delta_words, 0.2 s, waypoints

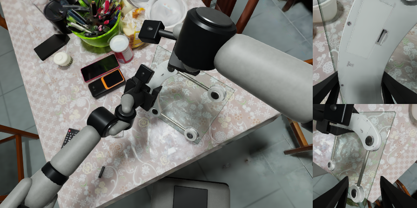R 17 464 259, -16 97 19, 35 -12 93, 44. L -82 655 284, 48 58 66, 79 4 -61, 52. Camera 809, -10 95 31, 99 11 0

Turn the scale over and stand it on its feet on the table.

R right 0 open 1 L right 4 up 26 away 10 tipaway 9 ccw 4 tipright 6 close 41
